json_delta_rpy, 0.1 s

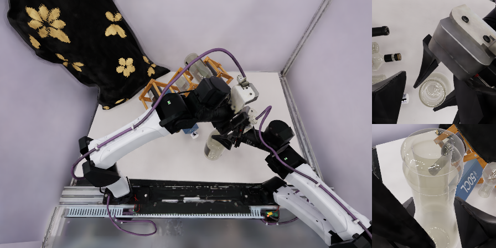R 194 -81 266, 41 91 -5, 91 -42 -5, 52. L 198 -115 348, 36 -76 -55, -92 -38 -7, 60. Camera -111 13 854, 49 3 -87, 1 -100 -3

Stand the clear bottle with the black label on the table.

{"right": {"position": {"x": 8.4, "y": -6.3, "z": 0.5}, "rotation": {"roll": 0.2, "pitch": -0.2, "yaw": -0.8}, "grip": 0.14}, "left": {"position": {"x": -0.3, "y": 11.9, "z": 5.5}, "rotation": {"roll": 1.4, "pitch": -2.4, "yaw": 0.2}}}
